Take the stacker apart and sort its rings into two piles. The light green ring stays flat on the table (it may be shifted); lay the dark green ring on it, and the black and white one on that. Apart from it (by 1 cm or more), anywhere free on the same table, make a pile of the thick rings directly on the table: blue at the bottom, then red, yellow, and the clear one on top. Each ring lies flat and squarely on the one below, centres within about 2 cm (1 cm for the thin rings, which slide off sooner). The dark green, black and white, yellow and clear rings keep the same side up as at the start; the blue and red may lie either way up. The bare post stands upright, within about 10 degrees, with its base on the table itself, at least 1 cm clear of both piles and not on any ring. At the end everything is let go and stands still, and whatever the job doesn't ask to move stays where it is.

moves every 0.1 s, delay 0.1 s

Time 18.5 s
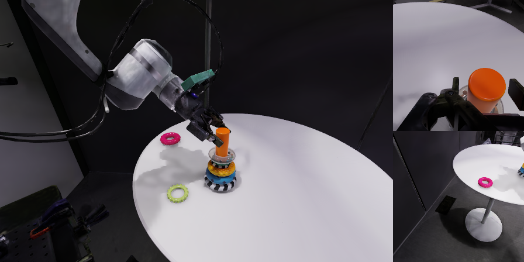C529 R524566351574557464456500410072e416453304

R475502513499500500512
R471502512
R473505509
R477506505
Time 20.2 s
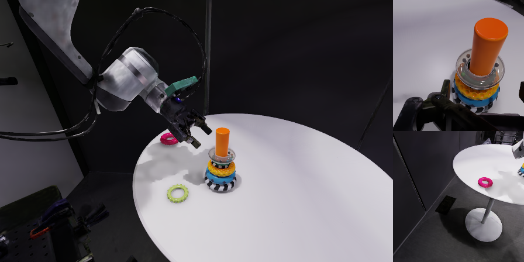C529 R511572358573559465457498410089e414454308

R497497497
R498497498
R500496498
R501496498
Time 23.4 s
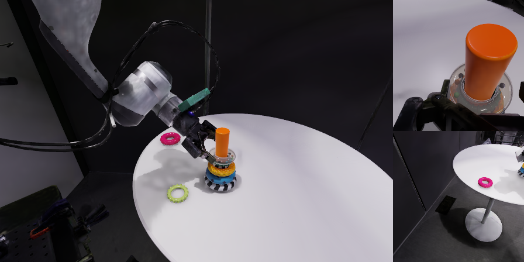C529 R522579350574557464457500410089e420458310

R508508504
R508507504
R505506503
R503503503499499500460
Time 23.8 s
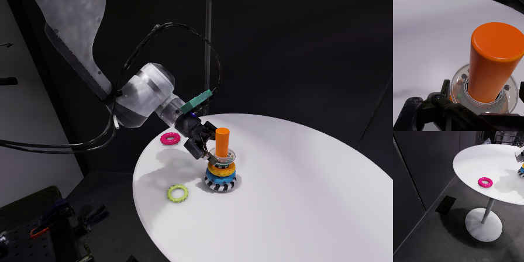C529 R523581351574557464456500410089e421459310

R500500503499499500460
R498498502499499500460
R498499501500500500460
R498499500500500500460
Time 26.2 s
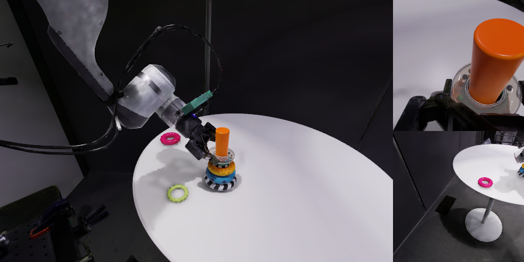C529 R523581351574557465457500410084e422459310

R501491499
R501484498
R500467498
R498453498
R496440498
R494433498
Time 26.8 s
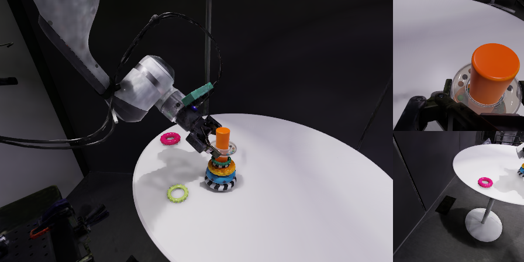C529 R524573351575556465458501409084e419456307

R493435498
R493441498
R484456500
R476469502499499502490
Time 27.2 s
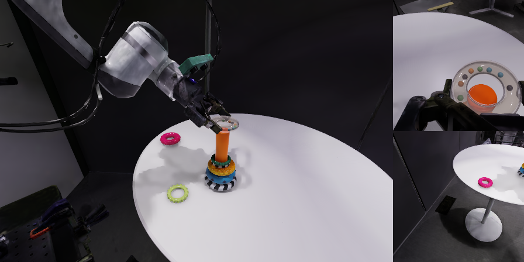C529 R524553352575556465457501409084e411450300

R463484506
R454494509499498502490
R450499511500498502490
R449505512500497502490
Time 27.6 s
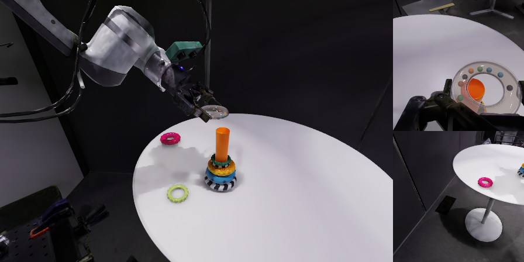C529 R515547353576556466459500409084e404446296

R450509511
R451513510501498501490
R465510507
R469517506
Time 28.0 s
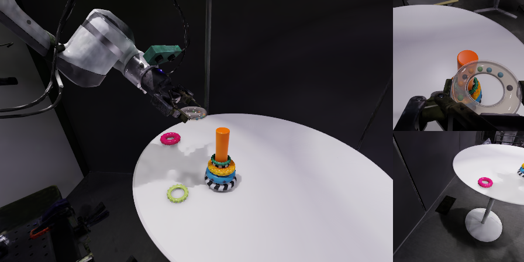C529 R501550357577556469464498407084e399445294

R471523506
R468531508502501500490
R476525508
R478530509
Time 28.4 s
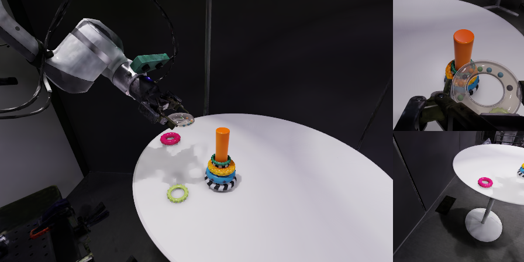C529 R492556358577557470465498406084e398445294

R481534510502500500490
R480541512
R486534511
R485536513501499499490
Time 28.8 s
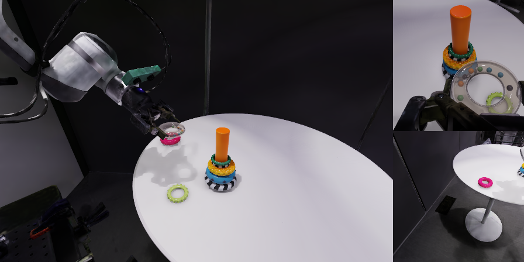C529 R485564358576557471465499406084e399446297

R484538513
R481543514
R485534512
R485536512501499499490
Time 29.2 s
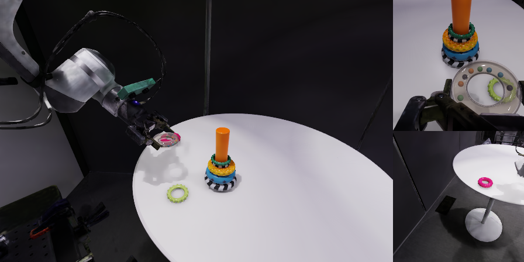C529 R479574360577558472466499406084e401448303

R485538513
R484540513
R485545512
R488545512
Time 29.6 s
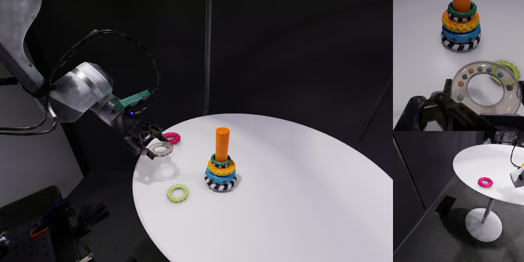C529 R474584361577558473468499405084e404451309

R494538512
R499534512
R503530513
R504527512
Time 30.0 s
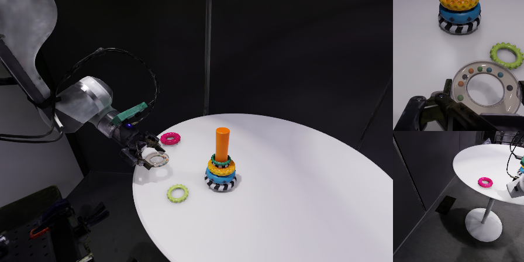C529 R470594361577558473468498405084e407455315

R505524512
R505522511
R505519510
R505518510
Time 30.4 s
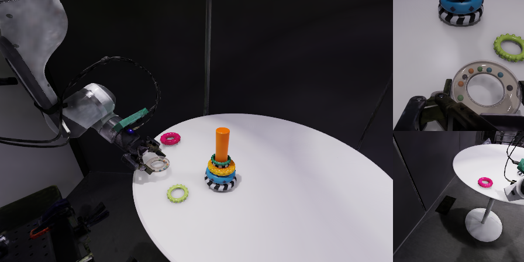C529 R470599361577558473468498405084e409458319

R505516509
R505516509
R505516509
R505513508
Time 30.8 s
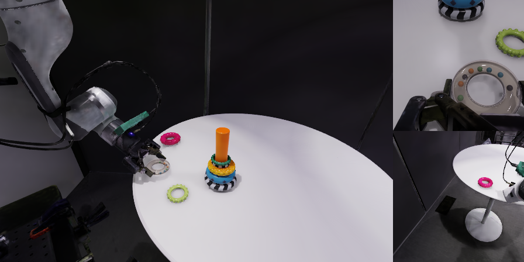C529 R470602362577558473468498405084e411460320

R505510508
R506508508
R506507508
R506506508
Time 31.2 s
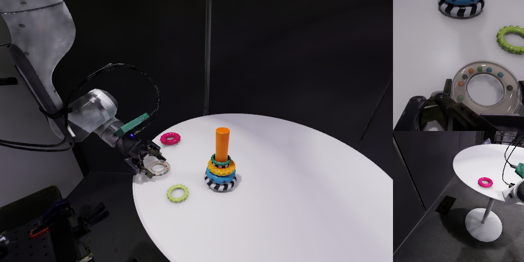C529 R470603362577558473468499405084e411461322

R504506507
R503505505
R501503503
hold
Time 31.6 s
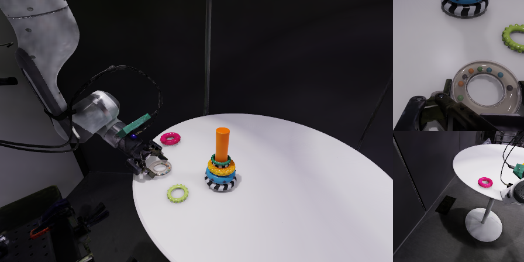C529 R471605364577557473467500406084e412463324

hold
hold
hold
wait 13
R499500499500499501514
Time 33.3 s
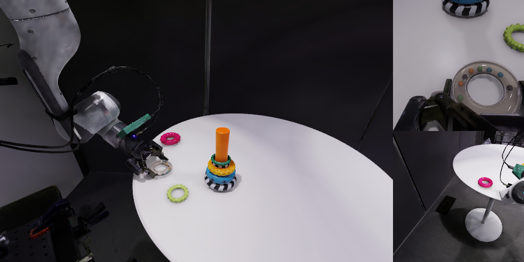C529 R471605364578557473467500406084e412463324

R500500499500499501505
R500500500500499500505
hold
hold
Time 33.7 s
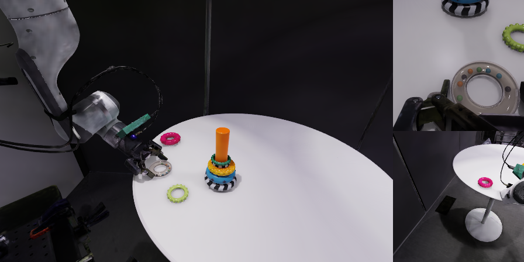C529 R471605364578557473467500405089e412463324

hold
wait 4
R498493500
R495485501
R495471502
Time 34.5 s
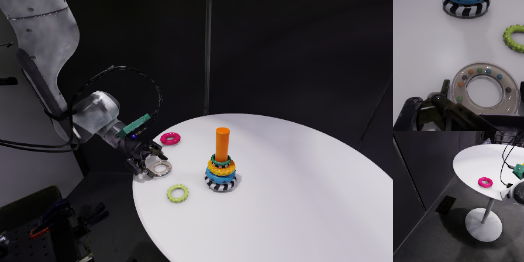C529 R471604364578557474468500405089e411462323

R495459502
R507458499499502501500
R520461494499503501500
R525471491499504502500
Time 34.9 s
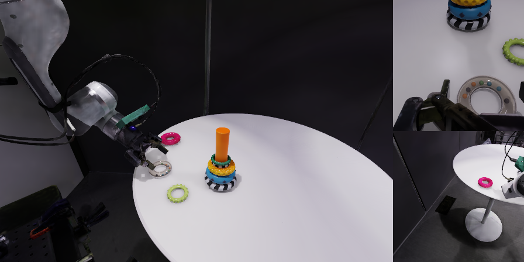C529 R473595365579556474468501405089e409458319

R532479488499505502500
R536484488499505502500
R540484490498505502500
R530488496499504502500
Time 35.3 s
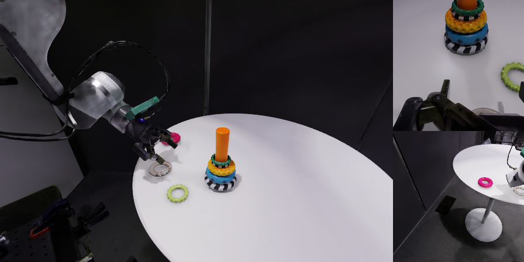C529 R483588362578556471465501407089e409455313

R532488499499503502500
R533487499499503502500
R536486499499504502500
R531488499499503502500
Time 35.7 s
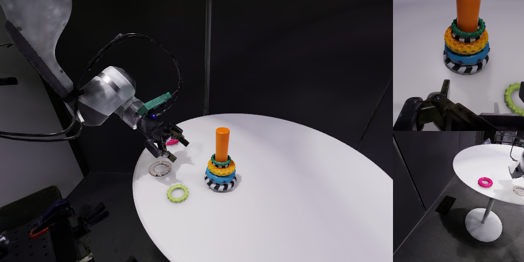C529 R493584359577556469462501408089e411454311

R527490500499503502500
R522493501499503502500
R519494502499503502500
R516496502500503502500
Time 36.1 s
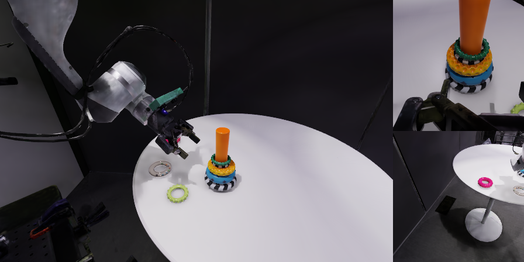C529 R502580358576556467460501408089e413455310

R514498503500502502500
R511500503
R510500503
R510500503499502502500
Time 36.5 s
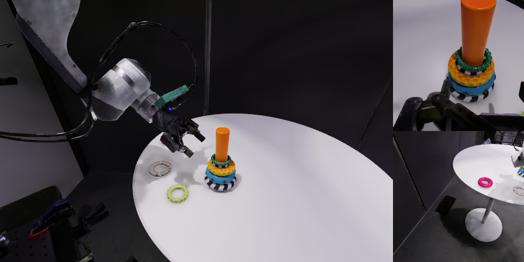C529 R506578357576556467459501409089e414455309

R511500503499502502500
R511500504499502502500
R508502504499502502500
R505504505
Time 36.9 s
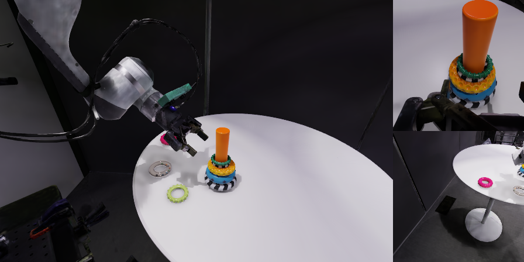C529 R508577357576556466458501409089e414455309

R503505505
R502506505
R502506505
R502505505
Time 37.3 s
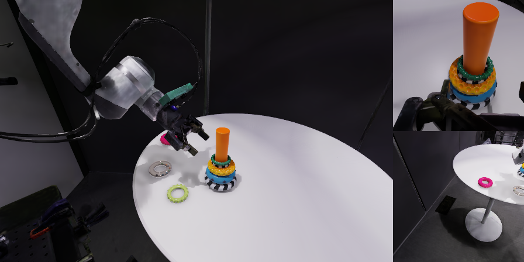C529 R509576357575557466458501409089e415455309

R502504504
R501503503
hold
hold
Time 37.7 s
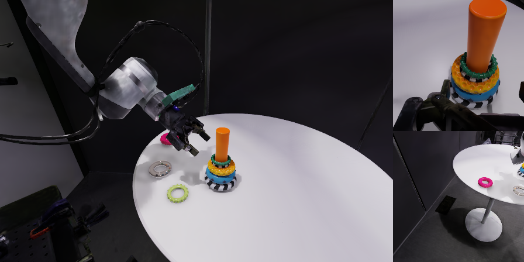C529 R510578358574558465457500410089e416456310

R498498499
R498497499
R498497499
R499497499
R499497498
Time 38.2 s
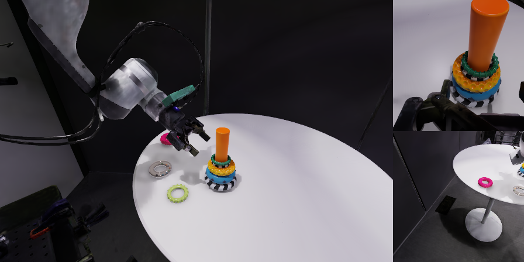C529 R509578358574558465457500410089e416456311

R499497498
R499497498
R499497498
R499498498
R499498498
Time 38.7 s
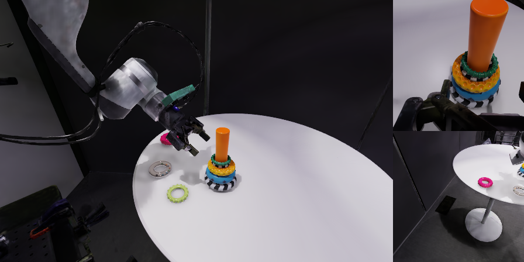C529 R509578358574557464457499410089e416456311

R499499498
hold
R499500499
R498500499
R498500499
R504502496
R509504494
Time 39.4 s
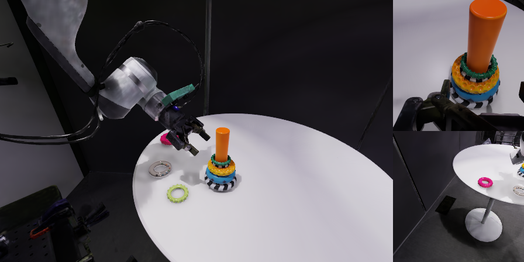C529 R509578358574557464457500410089e416456310

R520507490
R527510489
R525511493
R526514496
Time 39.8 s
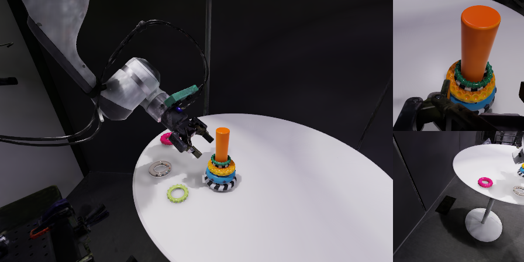C529 R513577354574556462455499411089e416456310

R525515499
R525515502
R523514504
R521515505
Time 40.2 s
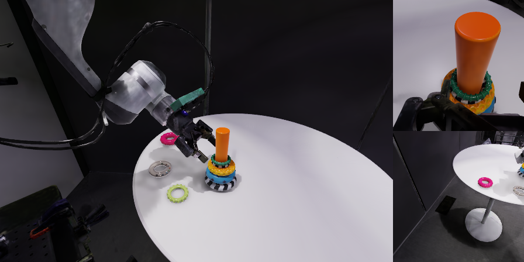C529 R517579350573557462455499411089e418457310

R519515506
R518516506
R516515507
R516515507
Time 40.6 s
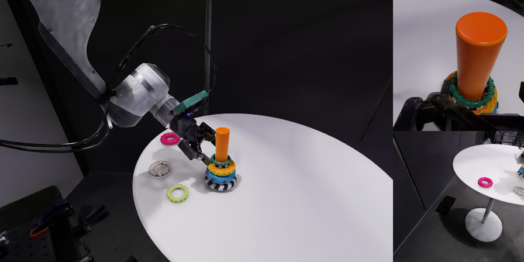C529 R519581349573557462455499411089e420458310

R516516507
R516515507
R514514507
R513512508
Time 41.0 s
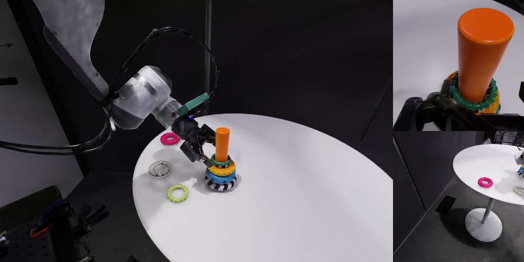C529 R520582349573557462455498411089e421459311

R512511508
R511510508502498500500
R511510508502498500500
R510509506
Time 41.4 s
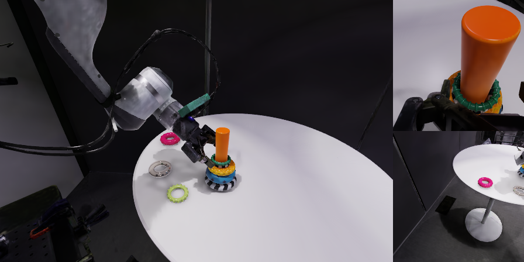C529 R521583350573557463456498410089e422460312

R507507505
R503504503
R500501503
R498499502
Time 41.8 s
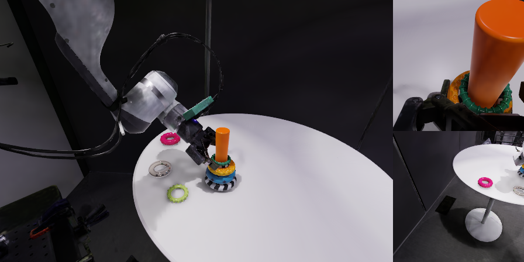C529 R524586351574557464457499410089e424462312

R497498501
R498498500
R498498498
R499498498
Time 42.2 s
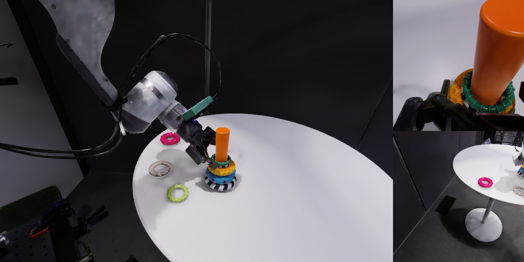C529 R524586351574557465457500410089e424462313

R499497498
R499497498
R499497498
R499497498
R498497498
R498498499
R498498498
R498499498
R498500498
R498500498
R498500499
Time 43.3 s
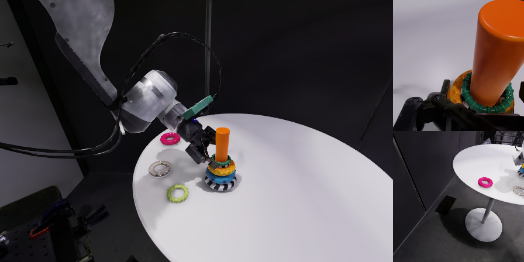C529 R524585351574557465457500410089e424461312

R499500499500500500460
R500500500500500500460
R500500500500500500460
R500500500500500500460
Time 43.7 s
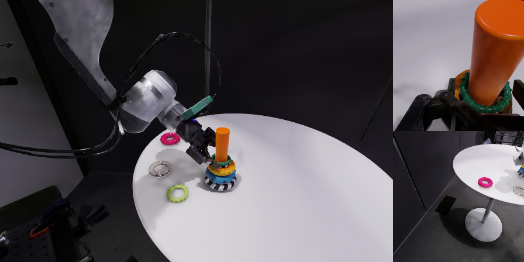C529 R523585351574557464457500410071e424461312

R500500500500500500460
R500500500500500500460
R500500500500500500460
R500500500500500500460
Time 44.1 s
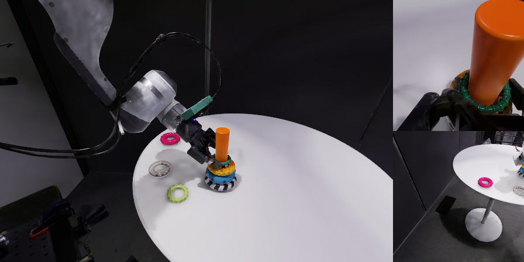C529 R523585351574557464457500410064e423461312

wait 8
R500493500
R499485499
R498469499
R497455499
R495442499
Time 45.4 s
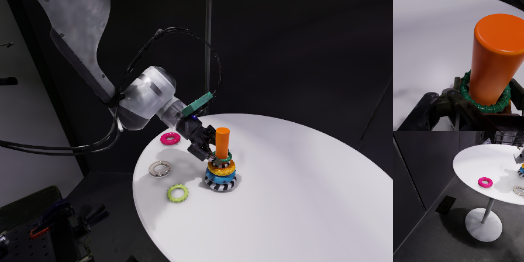C529 R524581351575557465457501410064e422459310

R493435499
R492438498
R492444498
R493459498
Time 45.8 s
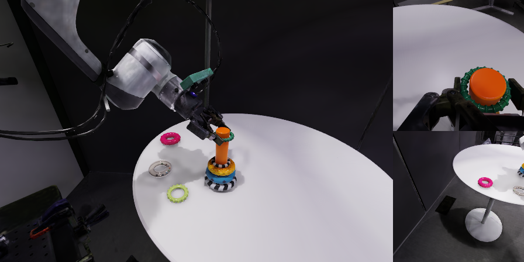C529 R524562352575556465457501410064e415453304

R494472498
R495487498
R496497499
R497502500
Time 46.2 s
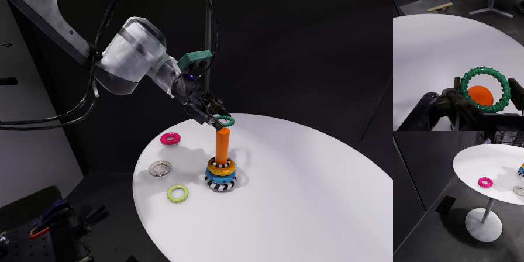C529 R523552351575556465457501410064e410449299

R497503500
R498502501
R498502501
hold
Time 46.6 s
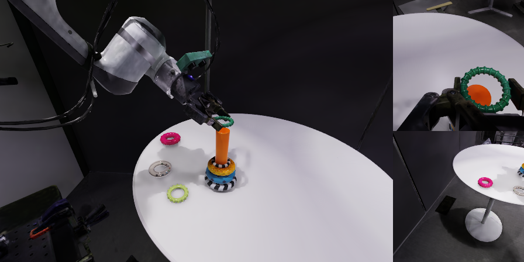C529 R522553351575557465457500410064e410449299

hold
hold
R502499501
R502499501
